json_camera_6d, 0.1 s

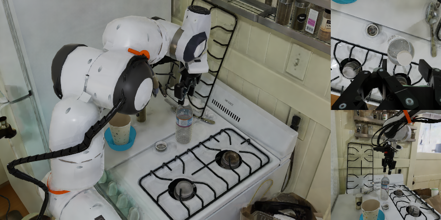R 73 -42 1349, -8 73 68, 57 -52 63, 57. Camera 1084, 0 -76 -65
{"arm": {"position": [0.073, -0.042, 1.349], "rotation": [-0.817, -0.437, 0.376, 0.571, -0.521, 0.635], "gripper": 0.057}}

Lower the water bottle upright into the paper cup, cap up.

{"arm": {"position": [0.074, -0.035, 1.366], "rotation": [-0.816, -0.437, 0.378, 0.573, -0.524, 0.631], "gripper": 0.057}}
